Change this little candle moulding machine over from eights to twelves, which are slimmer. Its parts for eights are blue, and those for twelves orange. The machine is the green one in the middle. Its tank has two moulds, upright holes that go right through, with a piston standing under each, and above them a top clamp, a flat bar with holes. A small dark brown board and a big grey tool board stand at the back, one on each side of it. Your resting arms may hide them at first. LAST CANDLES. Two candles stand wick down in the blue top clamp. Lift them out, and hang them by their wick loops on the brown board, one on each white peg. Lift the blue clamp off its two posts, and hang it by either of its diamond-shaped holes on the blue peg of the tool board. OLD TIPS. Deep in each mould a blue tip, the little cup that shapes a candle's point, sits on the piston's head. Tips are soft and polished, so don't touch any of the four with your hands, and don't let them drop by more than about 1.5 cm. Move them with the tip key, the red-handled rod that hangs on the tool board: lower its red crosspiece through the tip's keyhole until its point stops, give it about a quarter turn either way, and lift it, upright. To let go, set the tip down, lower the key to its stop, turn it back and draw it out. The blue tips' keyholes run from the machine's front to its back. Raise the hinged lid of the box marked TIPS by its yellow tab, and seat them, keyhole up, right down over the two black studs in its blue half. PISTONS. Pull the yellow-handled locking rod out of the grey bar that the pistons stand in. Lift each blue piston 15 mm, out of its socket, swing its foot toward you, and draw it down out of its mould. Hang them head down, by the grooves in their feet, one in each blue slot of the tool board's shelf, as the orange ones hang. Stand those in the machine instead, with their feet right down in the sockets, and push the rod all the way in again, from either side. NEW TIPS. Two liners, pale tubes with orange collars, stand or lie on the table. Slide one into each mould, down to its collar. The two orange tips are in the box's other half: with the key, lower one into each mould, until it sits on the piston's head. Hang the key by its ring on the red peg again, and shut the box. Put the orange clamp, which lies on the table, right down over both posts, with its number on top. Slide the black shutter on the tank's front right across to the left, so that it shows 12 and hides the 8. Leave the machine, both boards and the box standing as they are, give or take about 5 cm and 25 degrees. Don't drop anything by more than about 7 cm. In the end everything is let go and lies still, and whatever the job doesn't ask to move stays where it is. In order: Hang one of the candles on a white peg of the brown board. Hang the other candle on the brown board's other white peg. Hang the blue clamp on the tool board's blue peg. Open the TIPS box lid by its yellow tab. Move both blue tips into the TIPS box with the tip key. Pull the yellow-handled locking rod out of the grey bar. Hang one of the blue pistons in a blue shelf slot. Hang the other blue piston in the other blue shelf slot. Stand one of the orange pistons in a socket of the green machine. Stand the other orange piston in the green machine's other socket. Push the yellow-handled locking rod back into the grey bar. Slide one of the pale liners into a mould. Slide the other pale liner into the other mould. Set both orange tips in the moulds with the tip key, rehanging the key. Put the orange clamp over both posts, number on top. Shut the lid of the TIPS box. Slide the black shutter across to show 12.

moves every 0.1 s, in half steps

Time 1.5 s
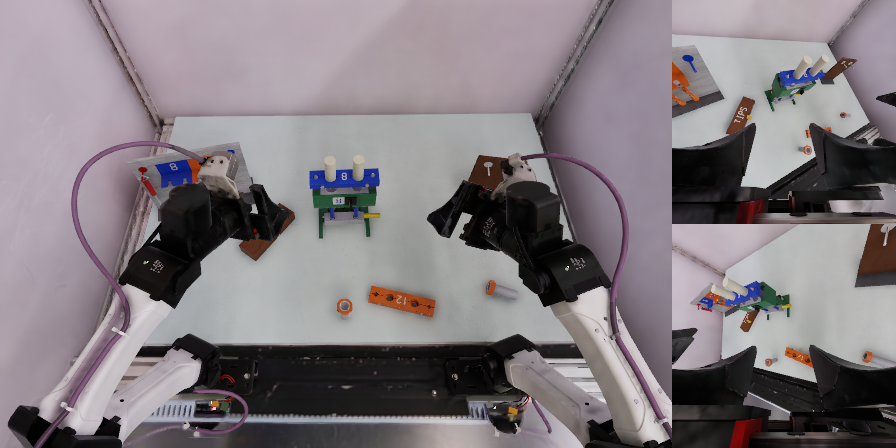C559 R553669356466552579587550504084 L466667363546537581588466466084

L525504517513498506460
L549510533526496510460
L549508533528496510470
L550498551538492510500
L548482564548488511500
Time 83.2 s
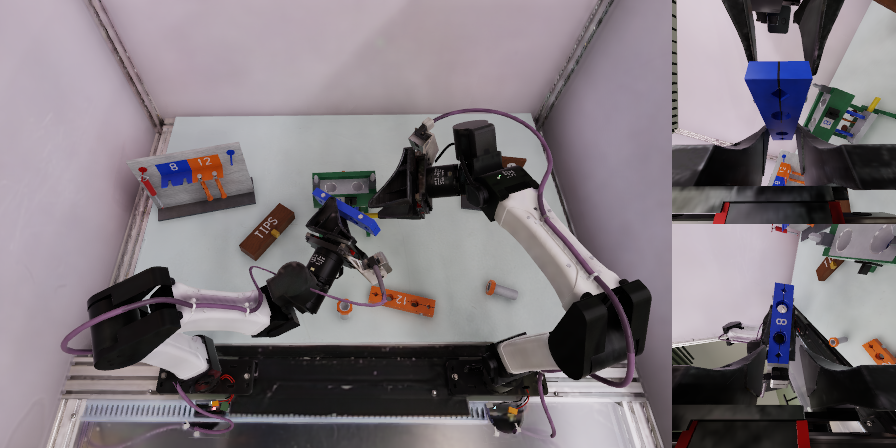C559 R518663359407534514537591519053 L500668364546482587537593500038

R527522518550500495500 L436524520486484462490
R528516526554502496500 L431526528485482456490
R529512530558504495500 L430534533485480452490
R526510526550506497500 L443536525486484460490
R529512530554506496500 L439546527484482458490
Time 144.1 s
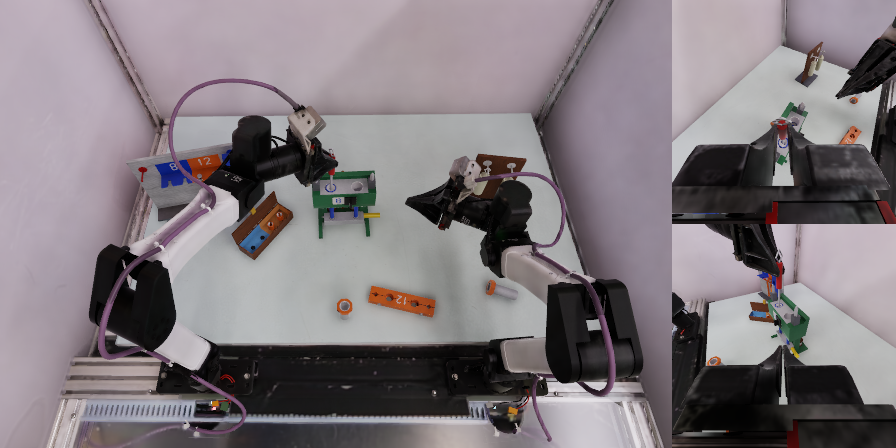C559 R537682376410501543543500590002 L499669394582524551553498415014

L499448496
L499440494
L499434494
L499448492
L496476486493500505490
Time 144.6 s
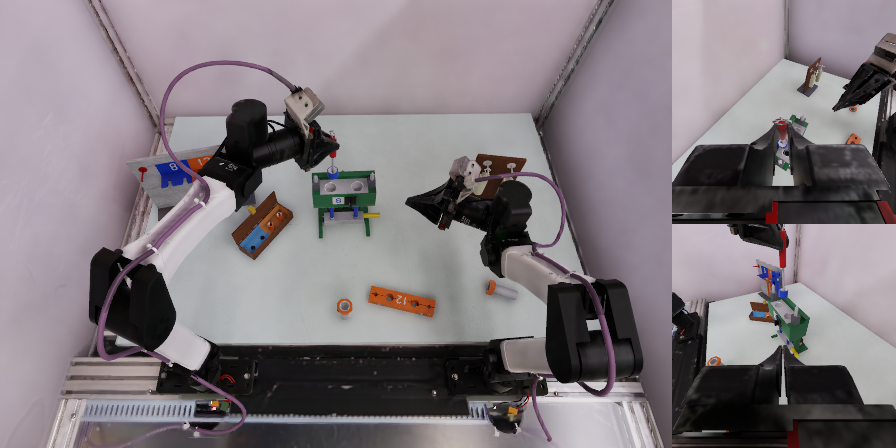C559 R537682376410501543543500590002 L499657396583518553554503416014

L495508481487500508490
L495518481485500508490
L495514482487500508490
L495512482487500508490
L495510482489500508490
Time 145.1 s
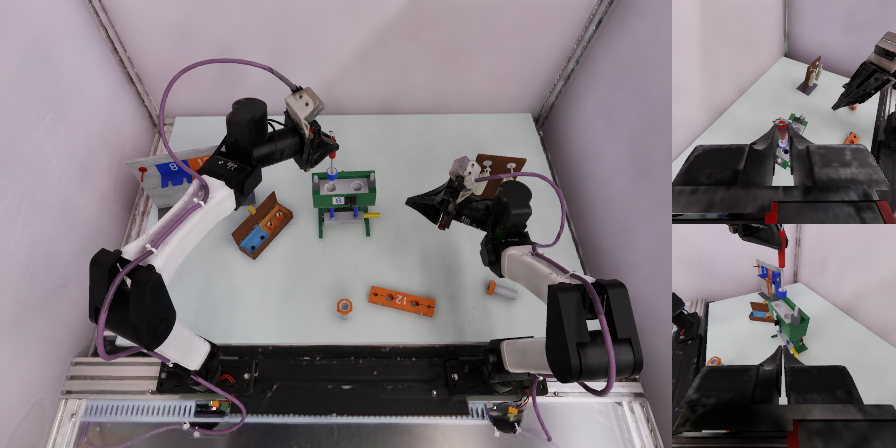C559 R537682376410501543543500590002 L499658396583520553553502416014

L496508484491500505490
L496510486491500505490
L497510490492500503490
L497508494
L500506498
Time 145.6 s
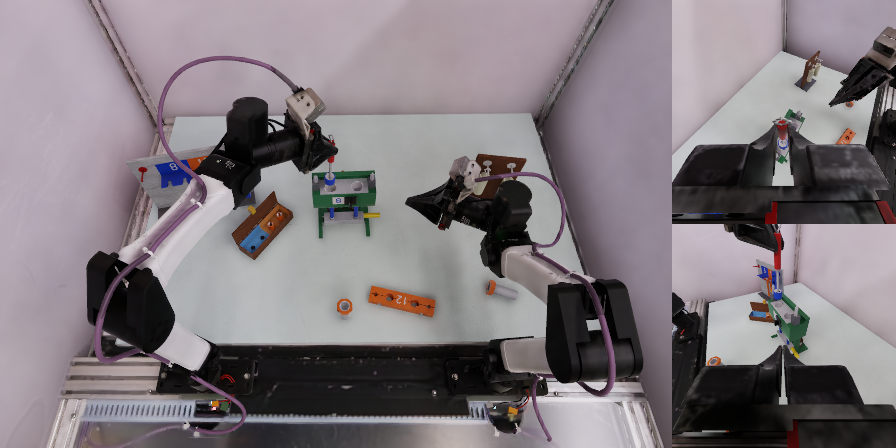C559 R537682376410501543543500590002 L499659394582524552553500415014

hold
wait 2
L500492474
L498484448
L476498435500502502490
L450526435
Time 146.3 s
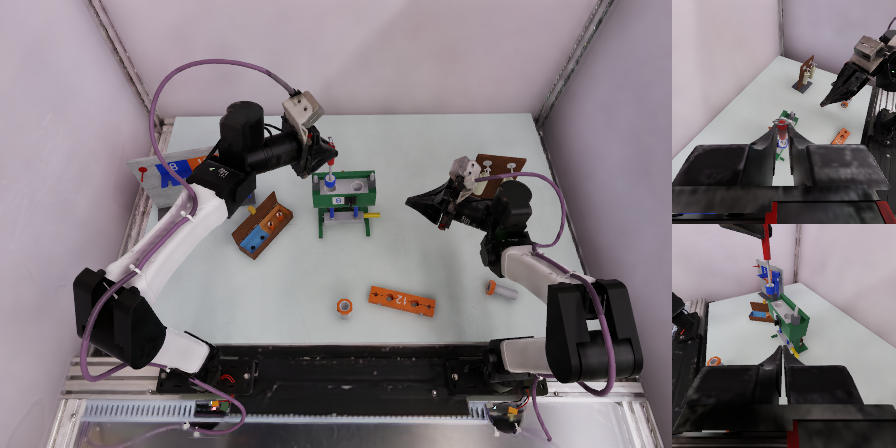C559 R537682376410501543543500590002 L499654388583521552553502415014

L445554458491500507490
L441584472487502508490
L438594481487504508490
L442596480487508508490
L442586491493510505490
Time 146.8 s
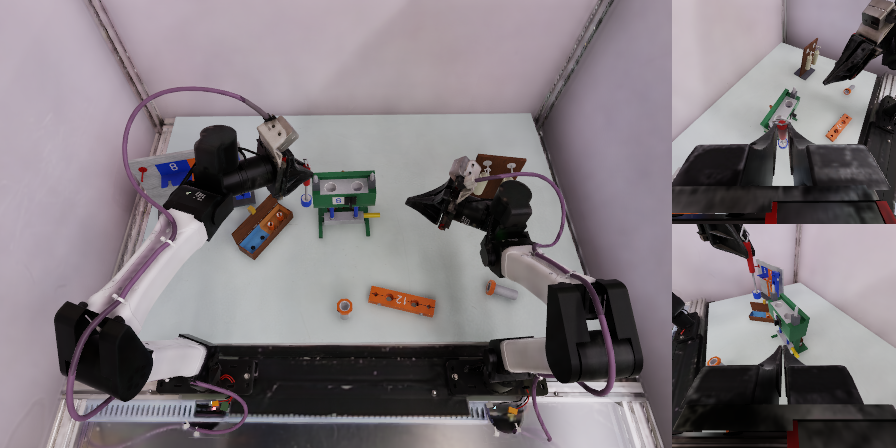C559 R537682376410501543543500590002 L485663382581526553555502416014

L447578500496512503490
L452580505496514501490
L451584509496514499490
L453582513498516498490
L458584514497514496490
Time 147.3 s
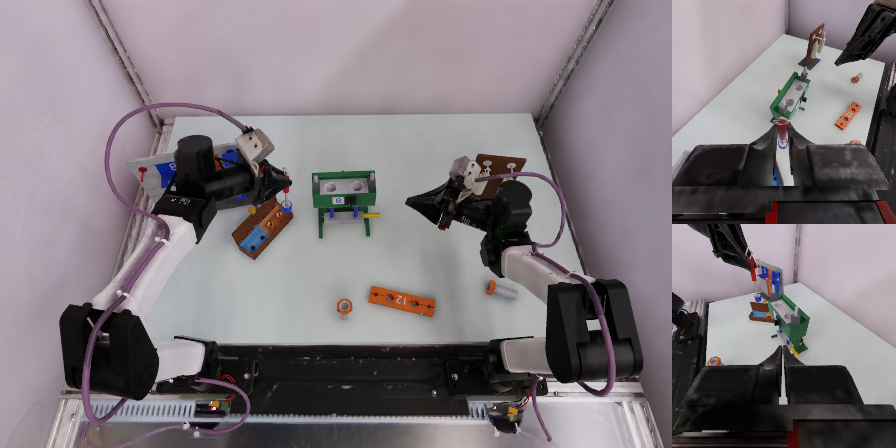C559 R537682376410501543543500590002 L475671384581526552553503416014

L453592511495514497490
L448594506495514495490
L450582501497516492490
L447582496499514490490
L448582488498516488490
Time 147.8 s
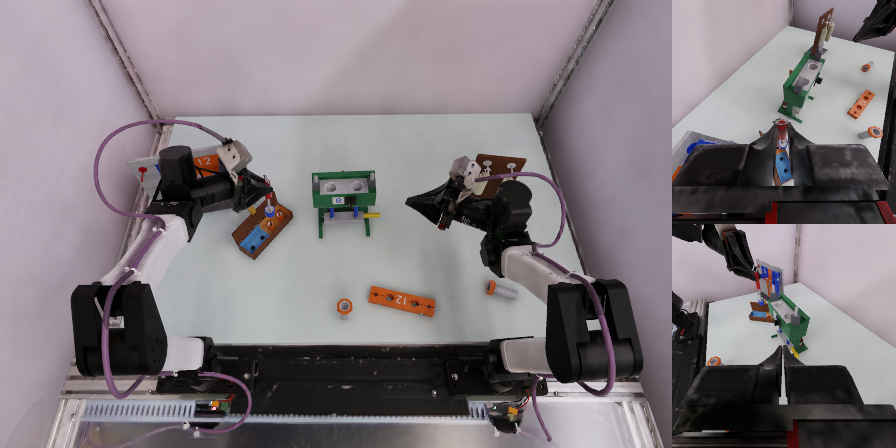C559 R537682376410501543543500590002 L463682387582525552553503415014

L451580481498516488490
L459576480498514486490
L470570476498514486490
L482564474498514486490
L486556476498514488490
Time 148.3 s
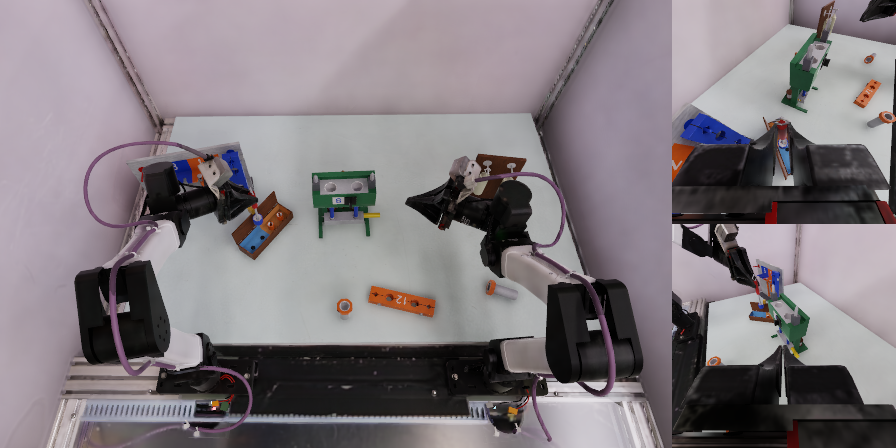C559 R537682376410501543543500590002 L453692387584520551551503414014

L493546479497512490490
L499544478495510491490
L503546477493510491490
L503552477491508491490
L503556479489508492490
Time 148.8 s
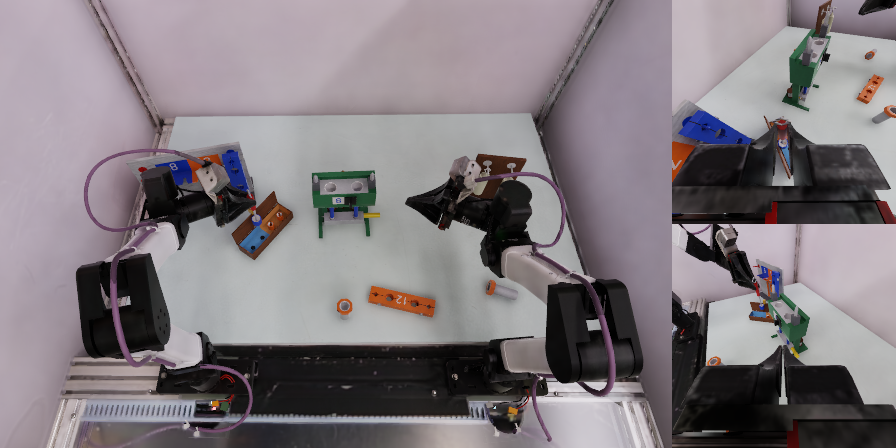C559 R537682376410501543543500590002 L452695387585518550549506413014

L503556479487506492490
L503552479486506490490
L503546477488506490490
L503540479488506490490
L503536477486506490490
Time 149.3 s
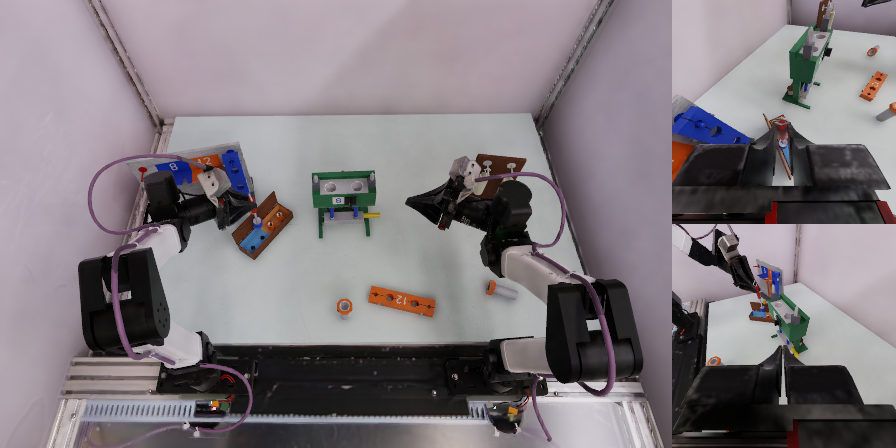C559 R537682376410501543543500590002 L452697387585518550549508413014

L503534479486506490490
L503536477484506490490
L503536477484506490490
L503534479485506492490
L504520483489504494490
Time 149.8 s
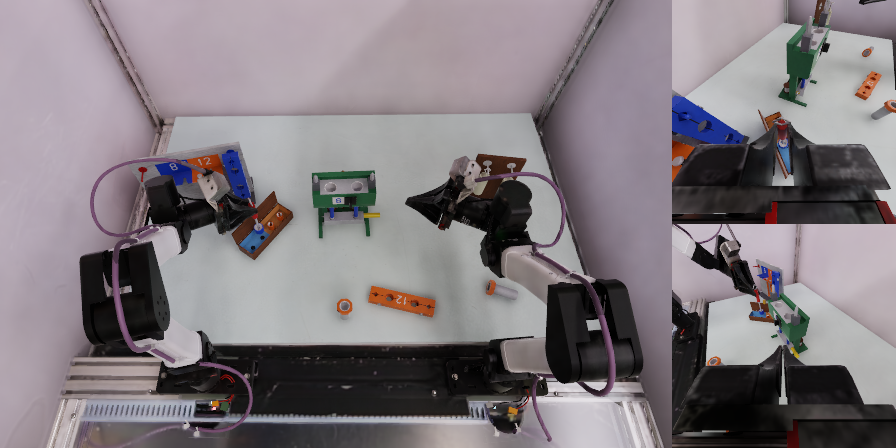C559 R537682376410501543543500590002 L452701385586517547548502412014

L504506489495504497490
L503502493
L501502496
hold
hold
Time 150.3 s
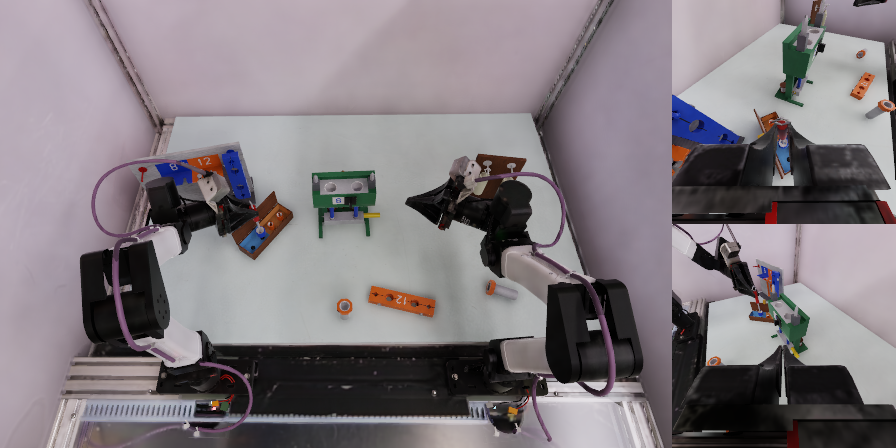C559 R537682376410501543543500590002 L453702384587517546546500411014

hold
hold
hold
hold
L498506502500498500490
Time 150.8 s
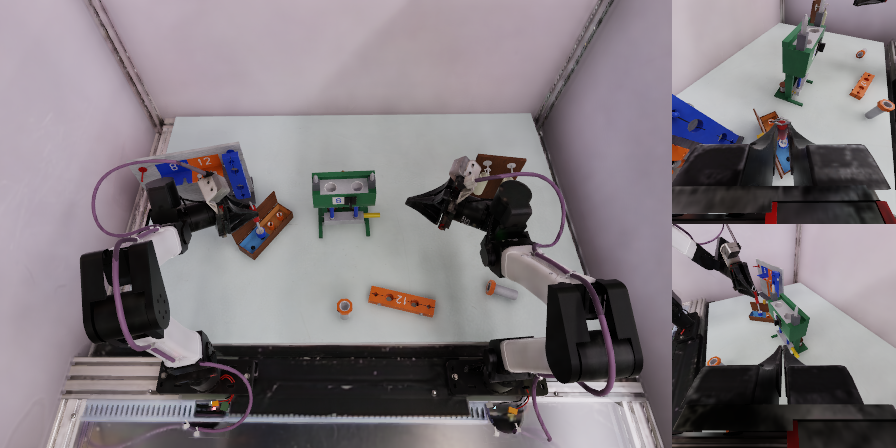C559 R537682376410501543543500590002 L453702384587517546546499411014

L499512504
L499520504
L499524506
L499518506
L497512507
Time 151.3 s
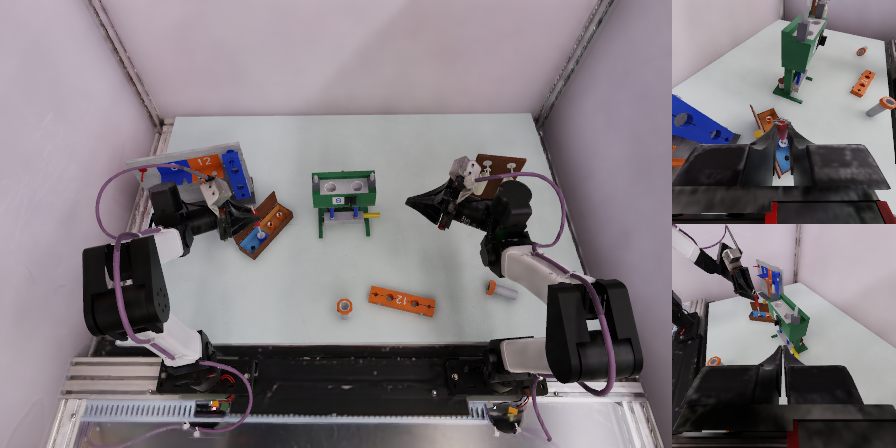C559 R537682376410501543543500590002 L453706383587517545546498411014

L497508507
L497510507
L499514506
L499516506
L499516506
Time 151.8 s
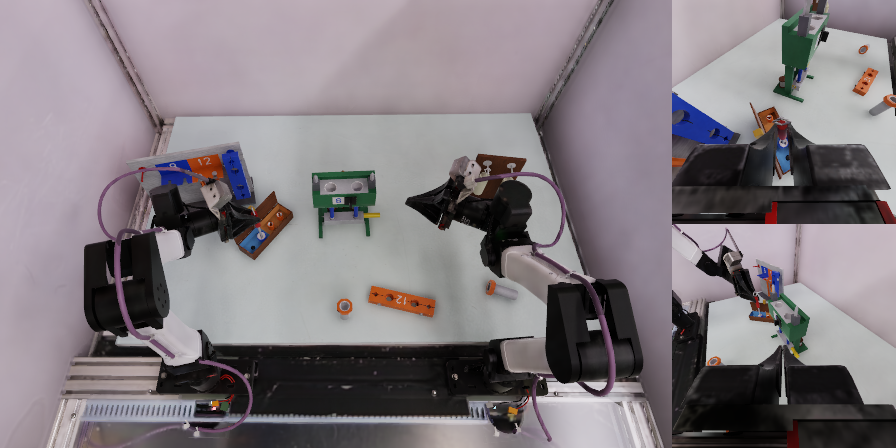C559 R537682376410501543543500590002 L453708384587517546546499411014

L499512506
L499508504
L499508504
L498508502
L498508502
